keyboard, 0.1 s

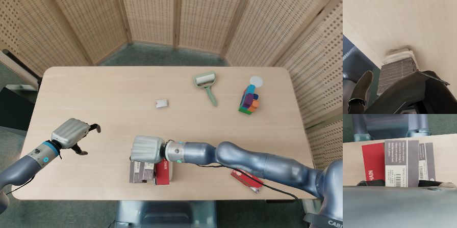R -82 672 82, -3 94 -34, -100 0 8, 46, tips -19 94 119, -37 131 137, -41 83 88, -49 72 69, -62 80 53. L -300 686 153, 43 88 -19, 41 0 91, 78, tips 17 76 132, 31 140 140, 31 77 82, 45 70 68, 61 81 61. Camera 897, 0 93 36, 100 0 0

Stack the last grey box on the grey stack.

R> a10 f10 s2 q1 x19 L> z4
